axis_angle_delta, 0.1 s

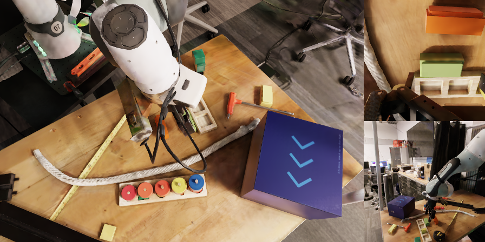R 574 36 47, 12 22 -97, -88 48 0, 81. Camera 765 -190 602, -30 34 -89, 75 66 0

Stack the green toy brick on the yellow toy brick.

position: 0.1 0.0 -0.5; rotation: 0.36 -0.44 0.82 0.6
